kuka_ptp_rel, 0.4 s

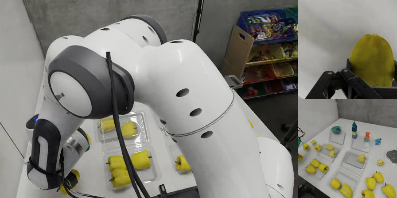R joints 44 40 3 -122 -6 162 -74, 372 412 75, 0 0 -100, -80 -60 -1, 66. Camera -112 214 860, 73 -19 -66, -26 -97 0

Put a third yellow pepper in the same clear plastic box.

PTP_REL {A1 -2.06, A2 -5.43, A3 -0.88, A4 -7.26, A5 1.47, A6 2.10, A7 1.44}
GRIP(34.8)
